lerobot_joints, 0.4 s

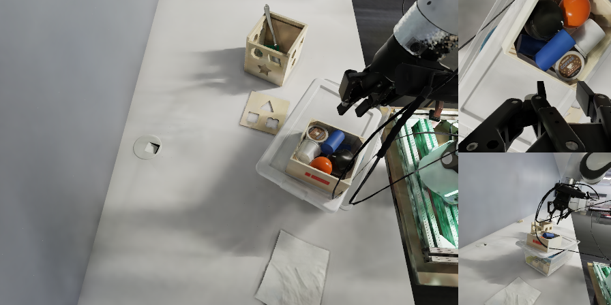R joints -14 -42 12 -152 16 124 72, 395 12 245, 23 7 -97, 96 13 24, 39. Camera 628 370 723, 2 -45 -89, -100 -7 1
{"j1.pos": -13.7, "j2.pos": -41.7, "j3.pos": 11.9, "j4.pos": -152.0, "j5.pos": 15.7, "j6.pos": 123.9, "j7.pos": 71.8, "grip.pos": 45}

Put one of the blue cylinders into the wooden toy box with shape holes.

{"j1.pos": -16.6, "j2.pos": -44.3, "j3.pos": 18.3, "j4.pos": -154.3, "j5.pos": 19.1, "j6.pos": 125.1, "j7.pos": 89.4, "grip.pos": 45}
